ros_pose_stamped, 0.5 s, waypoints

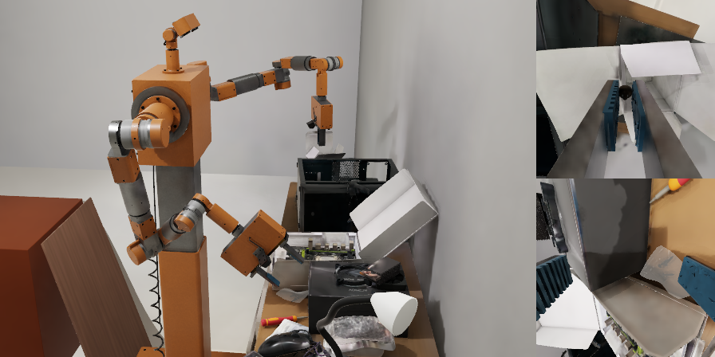R 381 -399 103, 77 -1 -64, -64 1 -77, 88. L 452 380 227, 2 1 -100, -25 97 1, 10. Camera 473 -1775 862, -10 93 -34, 99 10 0
right_pose: {position: {x: 0.3809, y: -0.3990, z: 0.1034}, orientation: {x: -0.637, y: 0.644, z: -0.301, w: 0.300}}
right_gripper: {position: 0.0880}
left_pose: {position: {x: 0.4518, y: 0.3797, z: 0.2269}, orientation: {x: -0.126, y: 0.992, z: 0.005, w: 0.012}}
left_gripper: {position: 0.0102}

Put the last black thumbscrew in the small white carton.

right_pose: {position: {x: 0.3810, y: -0.3988, z: 0.1033}, orientation: {x: -0.637, y: 0.644, z: -0.301, w: 0.300}}
left_pose: {position: {x: 0.4675, y: 0.4247, z: 0.2167}, orientation: {x: -0.132, y: 0.991, z: 0.005, w: 0.010}}
left_gripper: {position: 0.0000}
